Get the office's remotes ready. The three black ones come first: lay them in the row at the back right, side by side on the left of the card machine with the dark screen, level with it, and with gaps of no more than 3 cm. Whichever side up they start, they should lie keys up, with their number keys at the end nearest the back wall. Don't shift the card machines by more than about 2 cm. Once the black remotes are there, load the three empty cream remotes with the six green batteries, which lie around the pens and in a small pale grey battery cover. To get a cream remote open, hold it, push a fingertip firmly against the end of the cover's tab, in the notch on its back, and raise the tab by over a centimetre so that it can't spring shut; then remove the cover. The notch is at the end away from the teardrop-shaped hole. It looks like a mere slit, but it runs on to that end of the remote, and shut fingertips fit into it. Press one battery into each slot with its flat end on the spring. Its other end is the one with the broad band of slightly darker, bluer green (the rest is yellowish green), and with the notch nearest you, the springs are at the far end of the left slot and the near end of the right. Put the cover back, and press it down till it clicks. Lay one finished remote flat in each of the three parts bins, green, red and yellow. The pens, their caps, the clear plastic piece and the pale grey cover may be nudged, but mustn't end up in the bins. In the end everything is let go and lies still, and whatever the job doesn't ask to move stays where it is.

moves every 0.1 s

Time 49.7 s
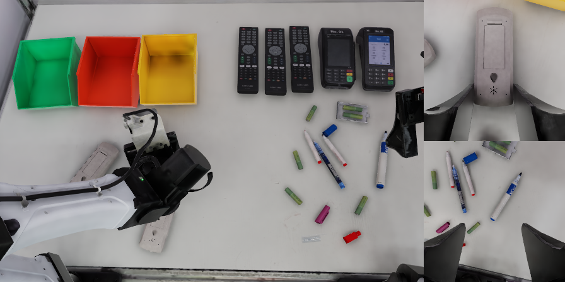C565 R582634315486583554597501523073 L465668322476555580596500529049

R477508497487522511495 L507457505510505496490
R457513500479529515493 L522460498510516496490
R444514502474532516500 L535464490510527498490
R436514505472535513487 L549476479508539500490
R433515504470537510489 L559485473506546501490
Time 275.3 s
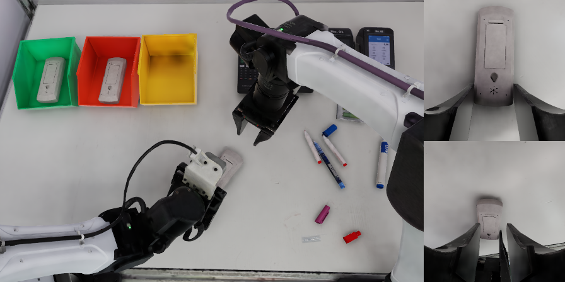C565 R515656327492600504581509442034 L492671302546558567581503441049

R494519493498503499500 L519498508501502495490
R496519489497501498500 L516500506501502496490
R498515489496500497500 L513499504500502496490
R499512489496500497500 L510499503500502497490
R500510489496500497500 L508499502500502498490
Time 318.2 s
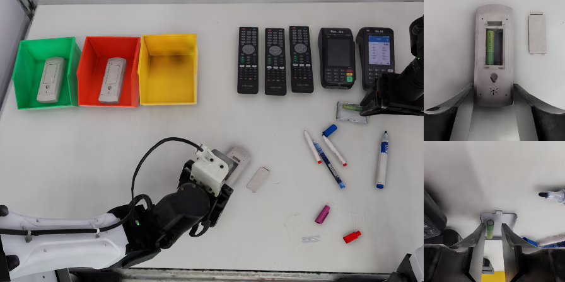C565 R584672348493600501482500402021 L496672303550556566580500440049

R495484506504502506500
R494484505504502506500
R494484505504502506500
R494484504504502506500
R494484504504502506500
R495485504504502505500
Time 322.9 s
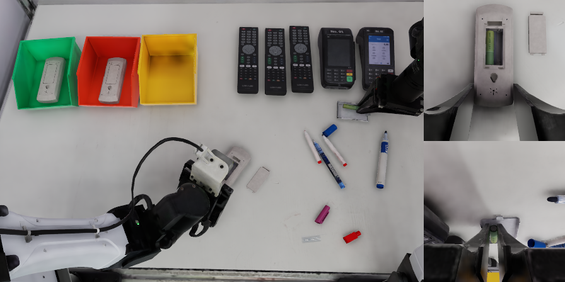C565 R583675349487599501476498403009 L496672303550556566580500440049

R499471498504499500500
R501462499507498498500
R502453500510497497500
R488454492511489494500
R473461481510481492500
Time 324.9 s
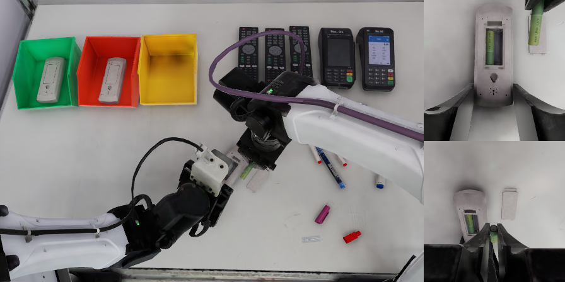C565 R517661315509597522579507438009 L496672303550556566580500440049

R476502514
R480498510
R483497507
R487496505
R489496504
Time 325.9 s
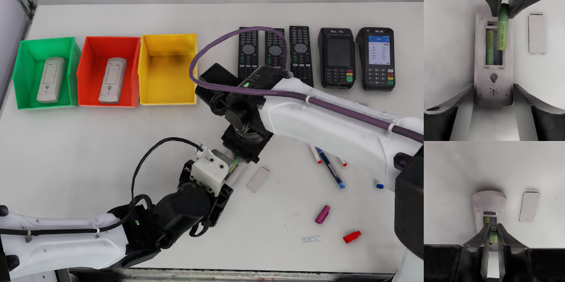C565 R510662318509597523579507439009 L496672303550556566580500440049

R497498501
hold
hold
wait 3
R499506501499499499500
R500512501498499497500
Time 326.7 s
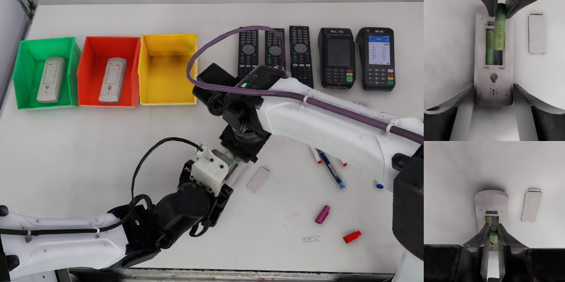C565 R510662319510597524579507439009 L496672303550556566580500440049

R500516501498499497500
R501518500497498496500
R501513500498498497500
R501510500
R501506500
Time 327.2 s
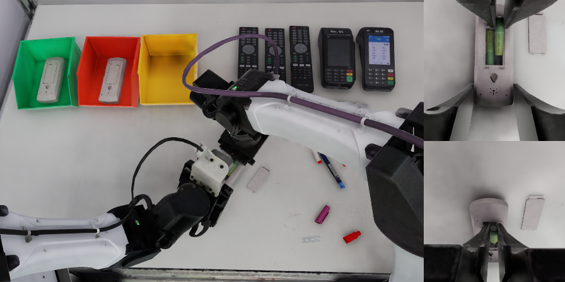C565 R510667319514597520579502439009 L496672303550556566580500440049

R501503500
R500502498
R500503496499499499500
R499503495
R498503494
R497502494
R497502494
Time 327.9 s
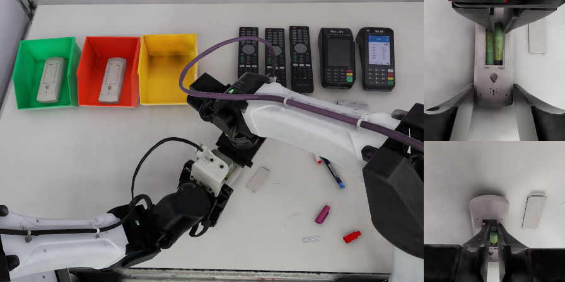C565 R509668317514597521580501440009 L496672303550556566580500440049

R499502495
R500502497
R500502497
R500502497
R500502497
R500502497
R500502497
R500502497
R500502497
R500502497
R500501497
R500501497
R500501497
R500502497499499500518
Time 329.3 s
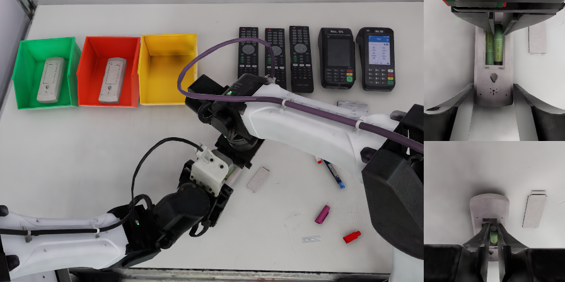C565 R509668317515597521579501439010 L496672303550556566580500440049

R500501497499499500518
R500502497499499500515
R503501500
R504501502
R504501502
R504501502
R501491497499499502500
R499481493498498505500
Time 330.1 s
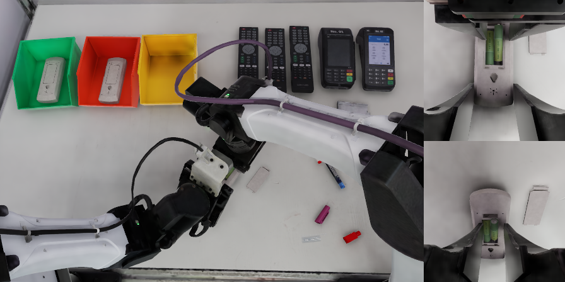C565 R508668316514597521580501440027 L496672303550556566580500440049

R499481491492497509500
R499480490487496512500
R499479496483497516500
R500478500481498519500
R497477505480499520494
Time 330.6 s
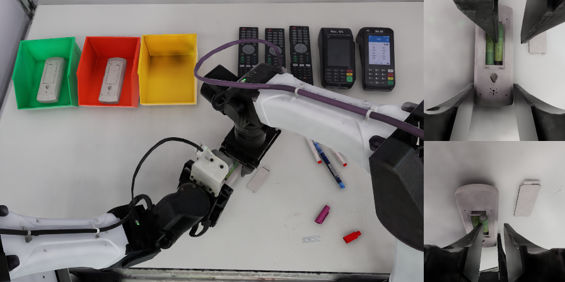C565 R510667313502600501580499440026 L496672303550556566580500440049

R495478508481499521494
R492482510483498519494
R494489508485498516500
R494495505488498511500
R494497505492498509500
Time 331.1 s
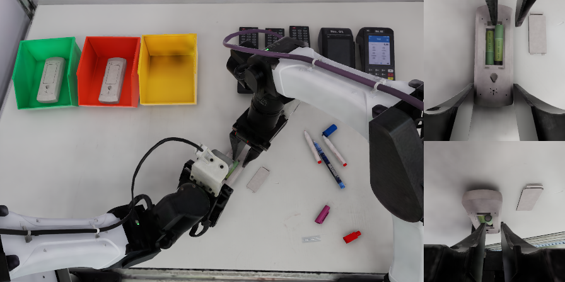C565 R511666317486597482578500438020 L496672303550556566580500440049

R494497504495498506486
R494497504497499505486
R494494505499499504491
R494492506500499504500
R495491507501499504500
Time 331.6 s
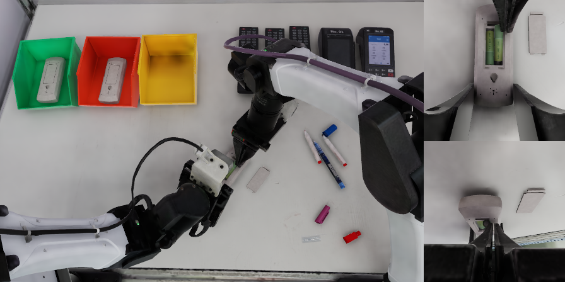C565 R511668316485596477579498439002 L496672303550556566580500440049

R495490507501499504500
R495491506501500503500
R495491507501500503500
R496492506501500503500
R498495503
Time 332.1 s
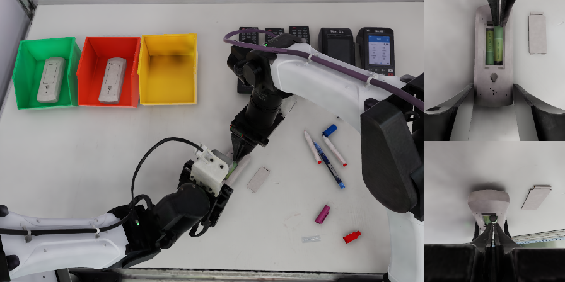C565 R509666318482596478579501439002 L496672303550556566580500440049

hold
hold
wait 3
R499505501
R499509501500500499500
R500513501499500498500
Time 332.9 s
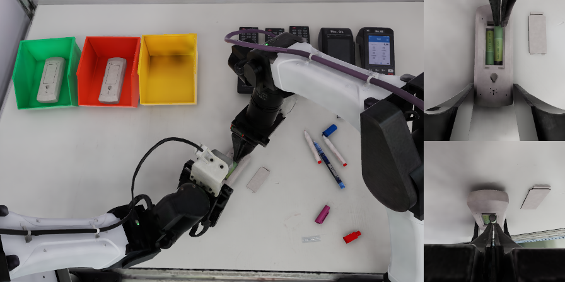C565 R510666317482596477579500439002 L496672303550556566580500440049

R500516500498500498500
R500514501
R501512501500500498500
R500512500499500497505
R499512498499500497505
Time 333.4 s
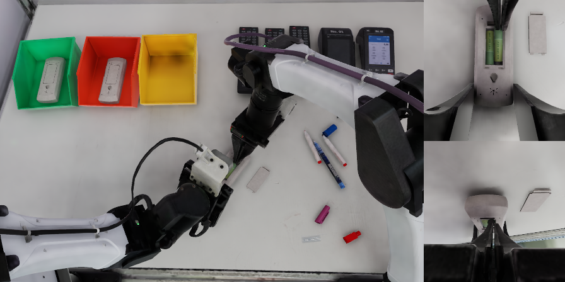C565 R510667317482595475579498439002 L496672303550556566580500440049

R498512496499500497500
R497512495499501497500
R496512494499500496500
R495512493499500496500
R495512493499500496500
R495512493500500497500
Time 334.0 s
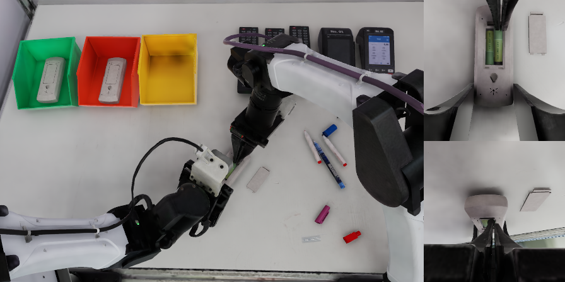C565 R510667317483595474579498439002 L496672303550556566580500440049

R495512493500500497500
R495512493500500497500
R495512493500500497500
R495512493500500497500
R496512493500500497500
R499511495
R504507500
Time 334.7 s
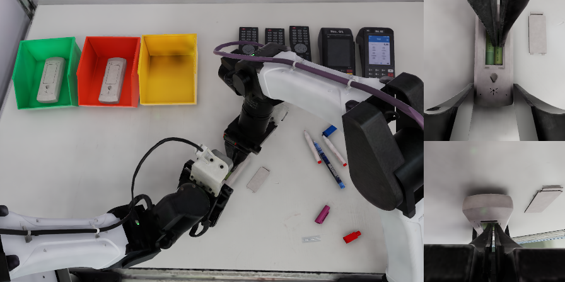C565 R506670314484595473580496440003 L496672303550556566580500440049

R506503504
R506502504
R506502503
R505502502
R505502502
R505502502
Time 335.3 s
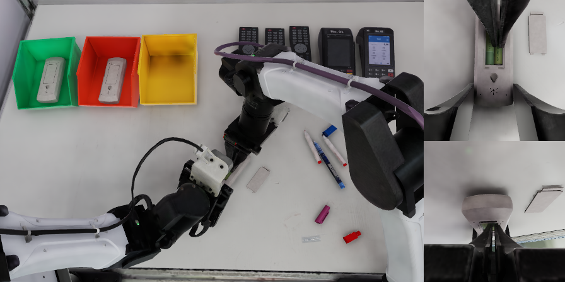C565 R506670314484595473579496439003 L496672303550556566580500440049

R505502502
R505502502
R505502502
R505502502
R505502502
R505502502
R505502502
R505491503502499499500
R505481503504499501500
R508476513511500501500
R511470522517501502500
R521469516523502499520
R530468508527503496520
R533470493526502495532
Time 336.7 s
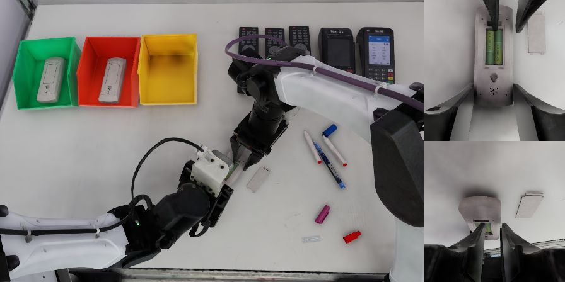C565 R514668315488599488578502437024 L496672303550556566579500439049

R532473485524501494518
R517483491518500497513
R506493495513498498500
R497500502507498499500
R495503504504499500500
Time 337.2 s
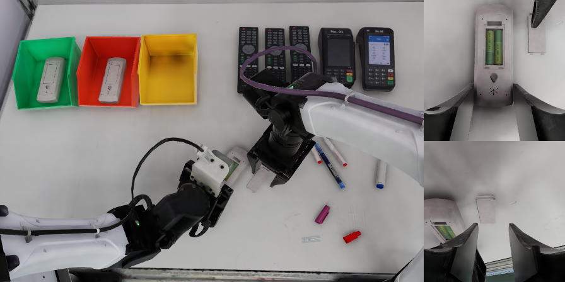C565 R523668309498600500578502437040 L496672303550556566579501439049

R493500505503499501500
R492501503501499501500
R493497501
R492494501501498502500
R492491501502498503500
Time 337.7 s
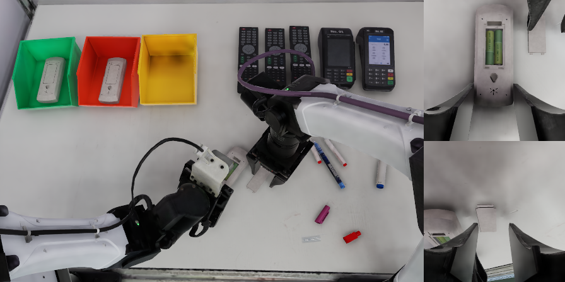C565 R523671309500600500578500437040 L496672303550556566579501439049

R492490501502498503500
R492490501502498503500
R492490501502498503500
R493490501502498503500
R494490502502499503500
